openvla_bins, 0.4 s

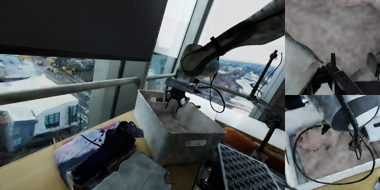R 163 78 771, -24 90 37, -86 -37 35, 57. Camera 408, 25 -90 -35

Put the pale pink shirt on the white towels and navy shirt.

128 128 128 128 128 128 163
